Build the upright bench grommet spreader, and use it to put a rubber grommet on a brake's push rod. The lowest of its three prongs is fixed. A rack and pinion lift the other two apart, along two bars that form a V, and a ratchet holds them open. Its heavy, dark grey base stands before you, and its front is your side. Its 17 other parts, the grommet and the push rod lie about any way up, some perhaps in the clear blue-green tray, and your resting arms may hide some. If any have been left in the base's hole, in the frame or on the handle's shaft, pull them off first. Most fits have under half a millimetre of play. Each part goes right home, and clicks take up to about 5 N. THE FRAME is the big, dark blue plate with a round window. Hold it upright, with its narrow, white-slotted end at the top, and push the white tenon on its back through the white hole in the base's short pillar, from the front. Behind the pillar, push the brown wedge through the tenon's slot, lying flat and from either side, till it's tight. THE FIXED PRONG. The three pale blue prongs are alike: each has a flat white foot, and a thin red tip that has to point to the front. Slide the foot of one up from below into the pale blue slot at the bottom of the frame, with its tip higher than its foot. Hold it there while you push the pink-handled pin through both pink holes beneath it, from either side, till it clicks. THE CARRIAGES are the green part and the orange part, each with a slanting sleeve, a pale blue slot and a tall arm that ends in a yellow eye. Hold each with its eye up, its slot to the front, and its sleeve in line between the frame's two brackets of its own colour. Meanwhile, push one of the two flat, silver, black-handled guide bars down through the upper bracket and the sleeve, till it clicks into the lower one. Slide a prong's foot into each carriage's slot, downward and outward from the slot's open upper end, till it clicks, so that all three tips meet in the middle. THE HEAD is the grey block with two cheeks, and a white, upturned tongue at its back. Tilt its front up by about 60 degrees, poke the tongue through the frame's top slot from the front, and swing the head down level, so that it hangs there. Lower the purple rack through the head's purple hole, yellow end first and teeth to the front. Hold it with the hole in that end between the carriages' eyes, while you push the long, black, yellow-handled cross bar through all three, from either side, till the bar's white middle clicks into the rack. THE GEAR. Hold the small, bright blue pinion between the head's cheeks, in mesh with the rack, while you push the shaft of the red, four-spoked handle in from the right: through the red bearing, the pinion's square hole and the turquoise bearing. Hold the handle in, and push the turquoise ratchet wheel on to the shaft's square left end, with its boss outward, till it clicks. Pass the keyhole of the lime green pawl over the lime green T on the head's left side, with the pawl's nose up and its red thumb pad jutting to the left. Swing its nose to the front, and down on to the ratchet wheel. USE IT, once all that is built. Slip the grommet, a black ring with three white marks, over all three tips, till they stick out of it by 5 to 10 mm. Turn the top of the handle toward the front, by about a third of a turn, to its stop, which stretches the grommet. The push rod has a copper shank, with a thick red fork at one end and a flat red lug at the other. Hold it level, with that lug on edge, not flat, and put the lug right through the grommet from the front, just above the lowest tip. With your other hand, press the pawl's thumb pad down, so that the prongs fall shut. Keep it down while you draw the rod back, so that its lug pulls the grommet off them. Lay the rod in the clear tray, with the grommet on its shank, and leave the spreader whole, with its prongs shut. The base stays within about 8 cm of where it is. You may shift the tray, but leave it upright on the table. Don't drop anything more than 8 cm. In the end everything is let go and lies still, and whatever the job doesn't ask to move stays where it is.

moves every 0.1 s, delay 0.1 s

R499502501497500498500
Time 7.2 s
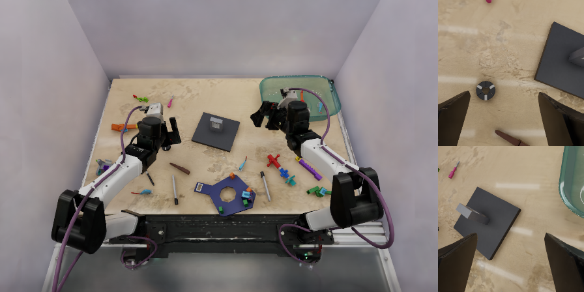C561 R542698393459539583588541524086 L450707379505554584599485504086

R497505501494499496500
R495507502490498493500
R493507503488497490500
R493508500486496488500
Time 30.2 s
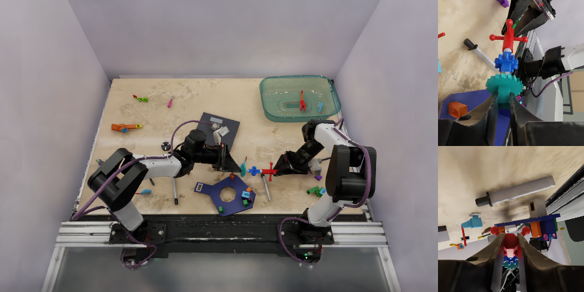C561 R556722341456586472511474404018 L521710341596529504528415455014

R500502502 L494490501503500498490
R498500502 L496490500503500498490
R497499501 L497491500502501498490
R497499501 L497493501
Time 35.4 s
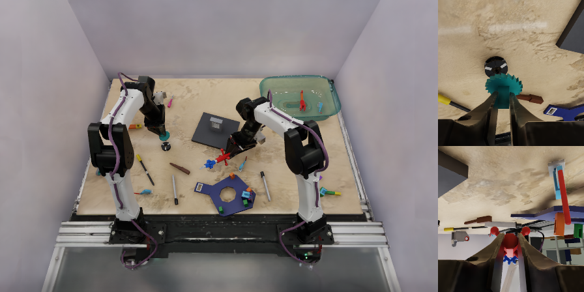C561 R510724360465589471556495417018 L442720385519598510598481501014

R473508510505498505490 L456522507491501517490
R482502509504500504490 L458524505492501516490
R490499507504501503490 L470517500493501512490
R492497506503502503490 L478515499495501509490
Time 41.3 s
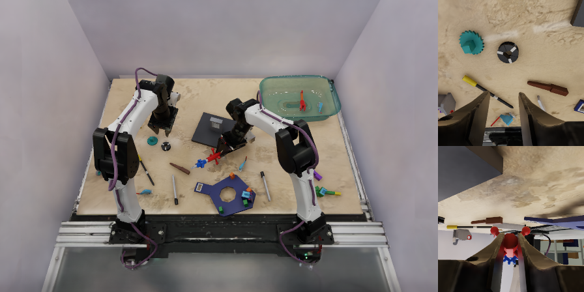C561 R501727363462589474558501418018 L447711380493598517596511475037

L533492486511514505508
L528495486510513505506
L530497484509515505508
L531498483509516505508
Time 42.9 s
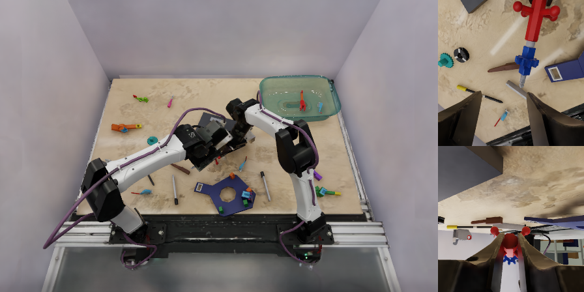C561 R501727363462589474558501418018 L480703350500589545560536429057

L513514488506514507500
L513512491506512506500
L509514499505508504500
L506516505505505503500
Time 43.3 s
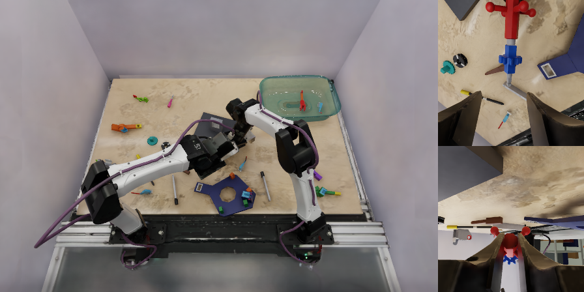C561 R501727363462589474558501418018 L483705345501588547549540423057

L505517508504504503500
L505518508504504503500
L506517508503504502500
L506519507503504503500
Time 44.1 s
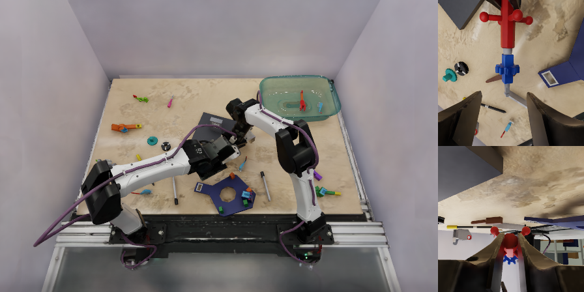C561 R501727363462589474558501418018 L484709346504586550546543422057

L502515504501502504500
L502514504501502504500
L502514504501502504500
L502513503501502504500
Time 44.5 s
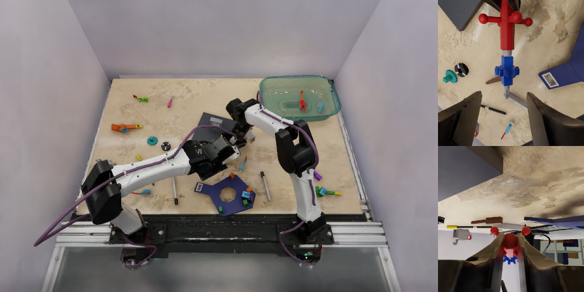C561 R501727363462589474558501418018 L485710347504586551545544422057

L501510502500501503500
L501504501
hold
hold
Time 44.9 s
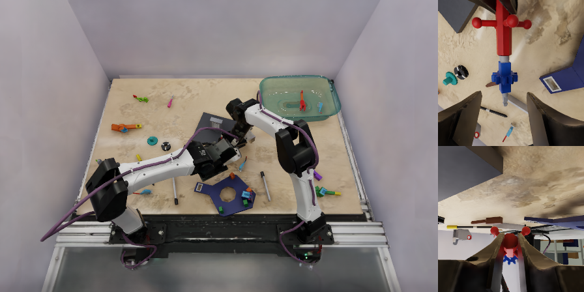C561 R501727363462589474558501418018 L485713348501586551543545422057

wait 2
L500503501
L500508504
L500512507
L499515509501500500500
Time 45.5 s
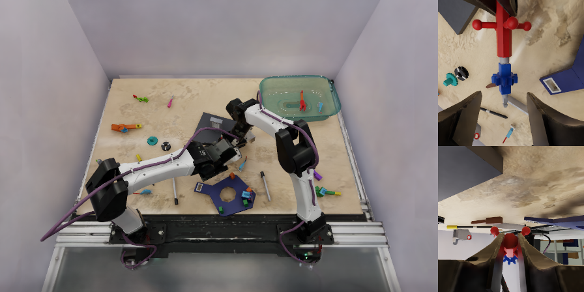C561 R501727363462589474558501418018 L485714348502586551543546422057

L498512508
L498510508
L499507510
L498508510
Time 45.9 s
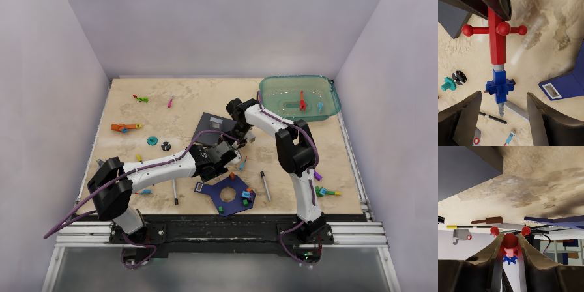C561 R501727363462589474558501418018 L486717348502586552541546421057

L497510510
L497511509
L497511509
L498508508
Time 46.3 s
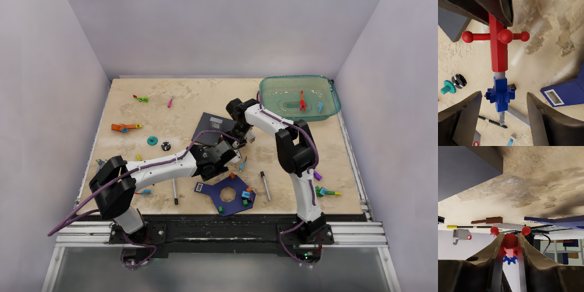C561 R501727363462589474558501418018 L486719350502585552541547422057

L497506506
L497503505
L497503504
L496503504
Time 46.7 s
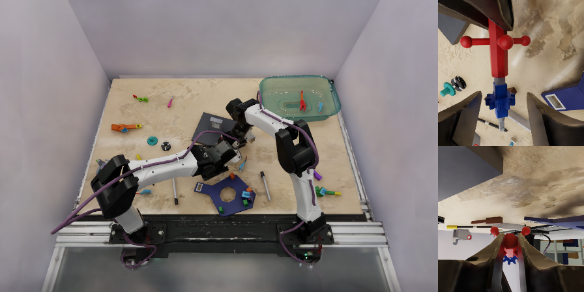C561 R501727363462589474558501418018 L486720351503585552541547422057

L496503504
L497503503
L499502500
hold
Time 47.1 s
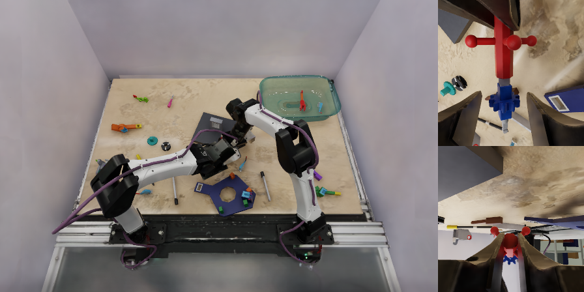C561 R501727363462589474558501418018 L485721352502585552543547423057

hold
hold
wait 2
L501500499499500500460
L500500499499500500460
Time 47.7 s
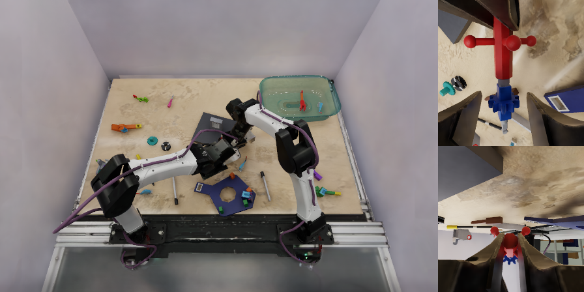C561 R501727363462589474558501418018 L485721352502585552543547422052

L500500499499500500460
L500500500499500500467
L500500500499500500467
L500499500500500500467
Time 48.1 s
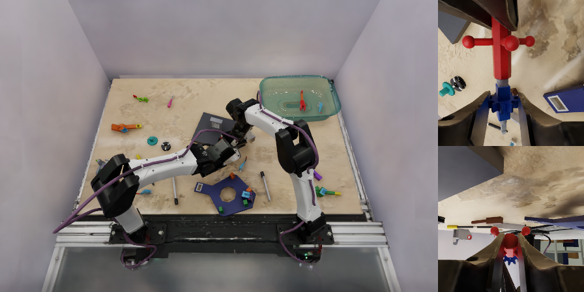C561 R501727363461589474558501418018 L485721352502586552543546422034

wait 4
L499499499
L497499498
L496499497
L495498496
L494498495
L492498494
L489497491
L485496489
L483495487
L482495487
L482495487
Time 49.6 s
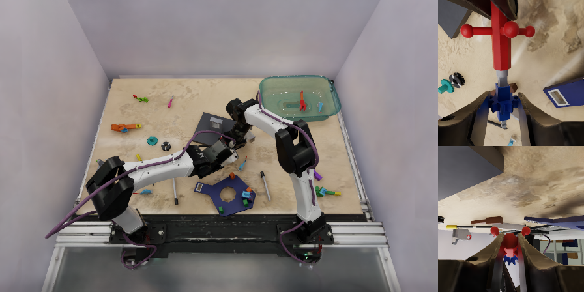C561 R501727363461589474558502419018 L483720350502586551543546422035

L482495488
L482495488
L482495488
L483495488
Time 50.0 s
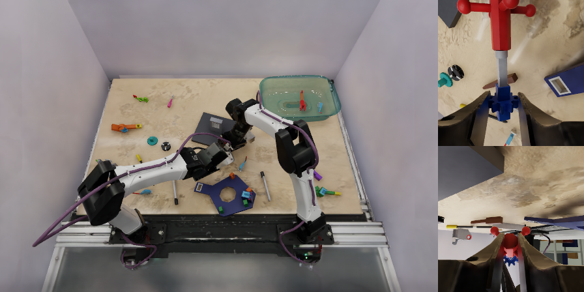C561 R501727363461589474558502419018 L479719347502586551542545422035

L483495489
L487496491
L488496492
L489497492
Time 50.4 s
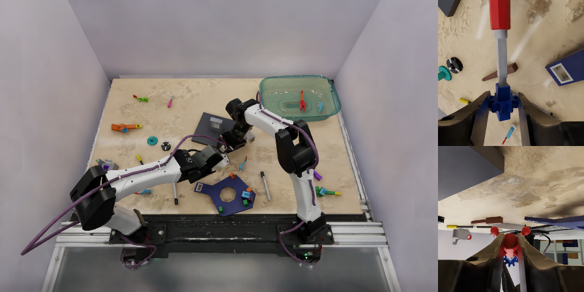C561 R501727363461589474558502419018 L475718345502586551542545421035

L489496492
L489496492
L489495492
L489496492
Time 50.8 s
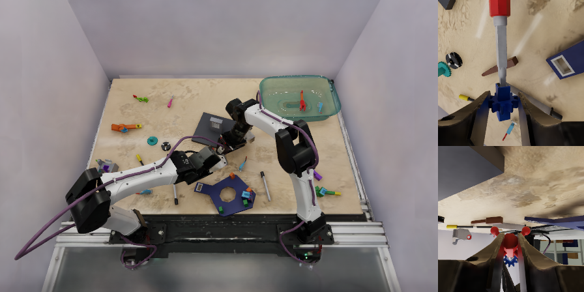C561 R501727363461589474558502419018 L473718343502586551542545421035

L491497493
L494498495
L496499497
L497499497
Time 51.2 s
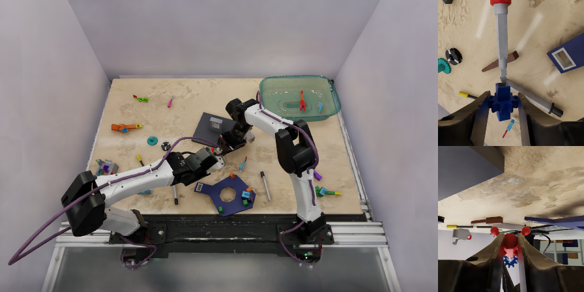C561 R501727363461589474558502419018 L471717342502586551542545421035

L497499497
L497499497
L498499498
L499498499
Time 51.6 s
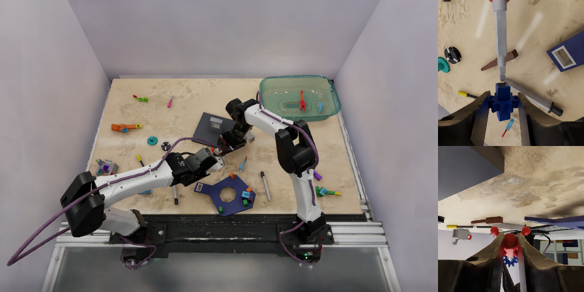C561 R501727363461589474558502419018 L470717342502586551542545421035

hold
hold
hold
hold
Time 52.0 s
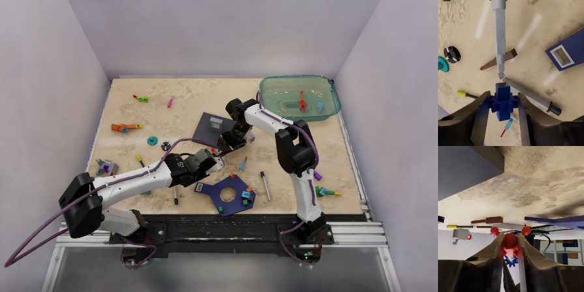C561 R501727363461589474558502419018 L470717341502586551543545422035

hold
hold
hold
hold
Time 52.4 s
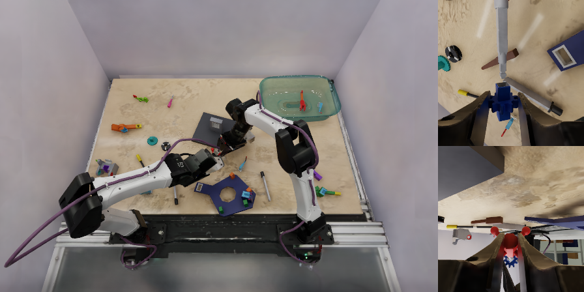C561 R501727363461589474558502419018 L470717341502586552543546422035

R512493500501502499490 L493498496
R522487501503503498490 L486496491499500500490
R535481500504505496490 L477499498495498498490
R545477502506506494490 L471502507491496496490
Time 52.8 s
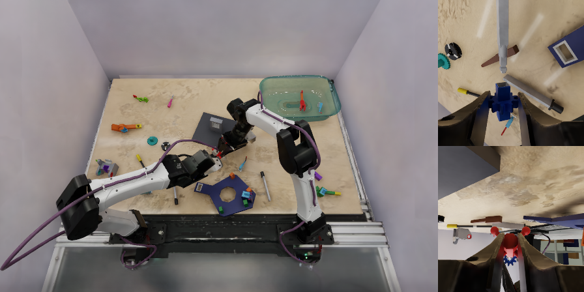C561 R503725363461589475557502418018 L468716340502585552543546423035

R545481502506505493490 L471507513488495496490
R547487498505504492490 L474512521485497493490
R547494495504503491490 L482513525485501489490
R546498493503503491490 L488513528485503487490
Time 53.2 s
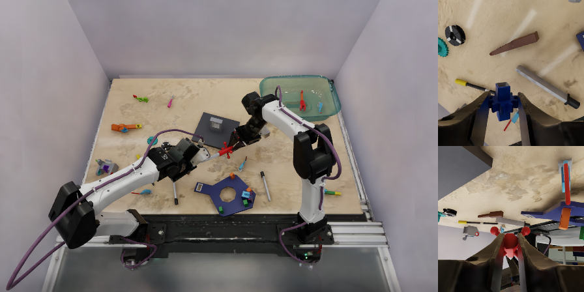C561 R515717365462591485551507414018 L457717345500589546554538425035

R545498494504503491490 L494511536488505484490
R544499495504502491490 L502506543491507480490
R540501494503501491490 L507499547495508478490
R542504494503501491490 L508496552498509476490
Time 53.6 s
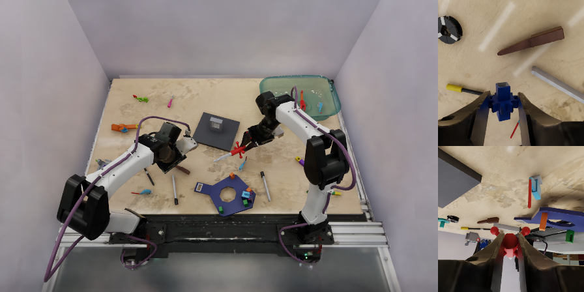C561 R527715364467594490548508412018 L449722353507595532561521424035

R545507494503501490490 L510496553499511474490
R541507493502500491490 L511496547500511476490
R544508495503500490490 L511495545501511477490
R547511495503499490490 L513494541502512478490
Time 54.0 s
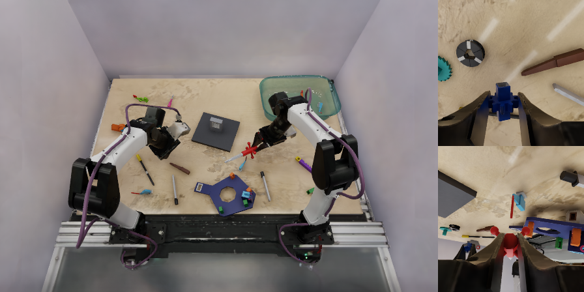C561 R538714364472596495546508411018 L447724366523593527563507423035

R548513494502499489490 L514493539502512478490
R551516496502499489490 L512494538503511479490
R550517496502498488490 L511495536503510479490
R550520496502497488490 L511495535503510479490
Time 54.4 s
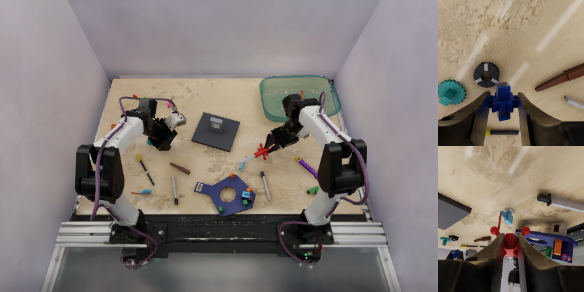C561 R551716363478598497544507411018 L448724375538589524559497419035

R551522496501496488490 L511494533503509480490
R551523497502495489490 L510494529503508481490
R548523498501495489490 L510493524503508482490
R541522497501495490490 L509494525503508481490
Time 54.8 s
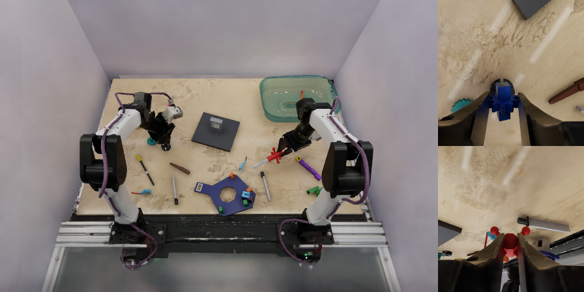C561 R564721361486599497545503411018 L448726383549584523555490417035

R534520497501495491490 L508495527503508480490
R525519497500495492490 L507496528503508479490
R521517497500496493490 L506497528503508478490
R516515498500497494490 L507497526503508478490
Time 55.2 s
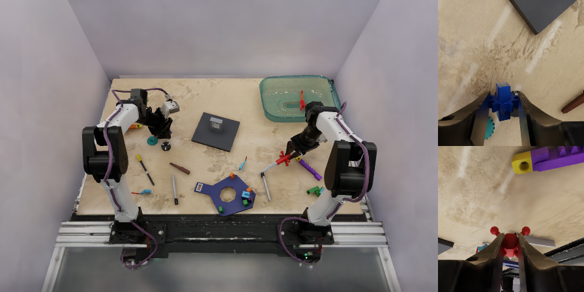C561 R573724360491600497548502412018 L448727390560577522551485415035

R514515498499498495490 L507496526504507477490
R513515497499499496490 L507496523504507478490
R512515498499499496490 L506495521504506479490
R511517497498499496490 L505494519504506480490
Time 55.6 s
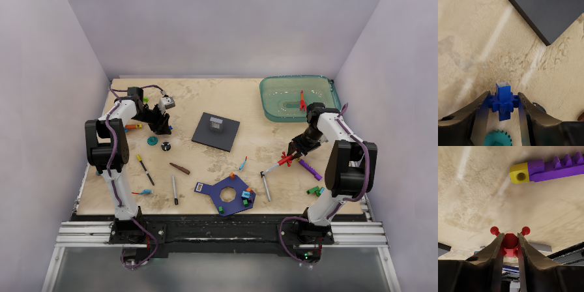C561 R575726360492600498549503413018 L448730397570569521546480413035

R510516497498499496490 L505493517504505481490
R509517497498499496490 L504493515504505481490
R509518497497500496490 L504494514504504482490
R509519497497500496490 L503494514504504483490
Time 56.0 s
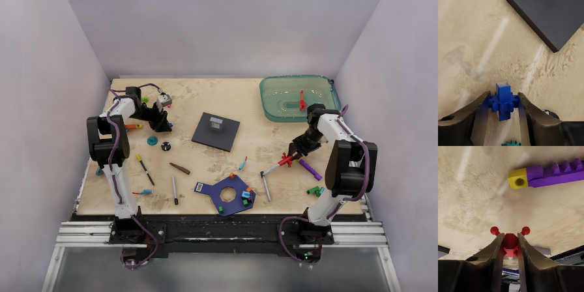C561 R575727360492600499550503413018 L448731402577561520542477412035

R509519497497500496490 L502494513504504483490
R508520496497500496490 L501494513504503484490
R508521496496500496490 L501494511504503484490
R508520496496500496490 L501495509504503485490
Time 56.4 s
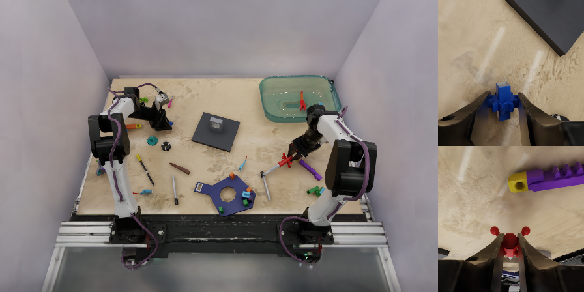C561 R575728361493600500550503413018 L448733405581555520539475411035

R508519497496500497490 L501495509504503486490
R507519496497500497490 L501495507504502487490
R507519495497500497490 L501496506503502488490
R507519496497500497490 L501495505503502489490
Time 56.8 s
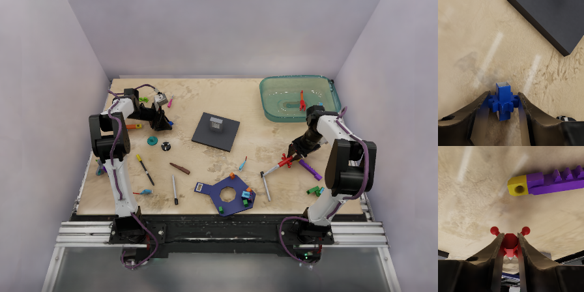C561 R576730361493600500549503413018 L447735406583552520537474411035

R508518496497500496490 L501497505504502490490
R508516497497500496490 L501497505504501490490
R508516497497500496490 L501498505503501491490
R508516497497500496515 L501499504503501491490
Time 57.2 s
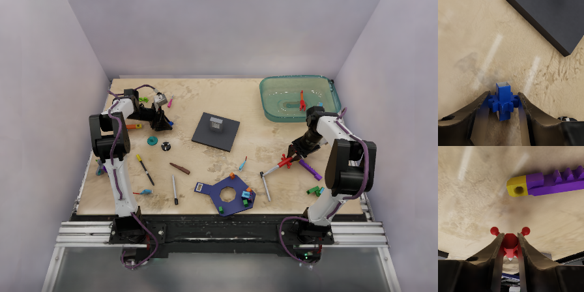C561 R575730360492600500549504413018 L448735407584550520536474410035

R508516497497500496515 L501500503502501491490
R508509497497499496514 L501500502502501491490
R506497498498499497500 L501500502501501491490
R504485499 L501500501501501491490
